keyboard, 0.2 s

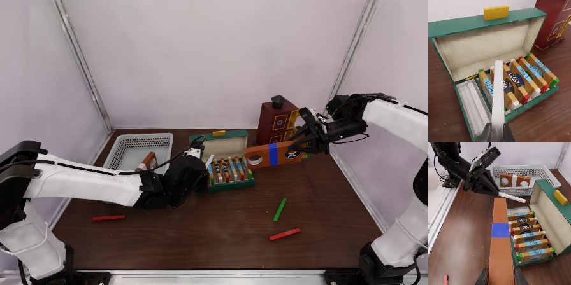R 235 397 474, -91 41 0, 0 0 100, 21. L -38 502 459, 33 46 83, 94 -9 -32, 12. Camera 659, 0 63 77, 100 0 0

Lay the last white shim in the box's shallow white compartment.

R> x21 L> f8 w7 k2 q8 j1 x12
